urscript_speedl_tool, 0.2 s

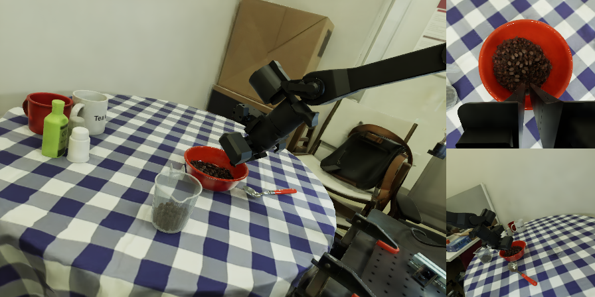R 106 253 548, -35 88 32, 67 0 74, 5. Camera 338, 12 38 92, 96 -29 0

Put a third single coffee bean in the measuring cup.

speedl(in_tool([0.015, -0.385, -0.074, 0.36, -0.11, -0.76]), a=5)
rq_move(250)
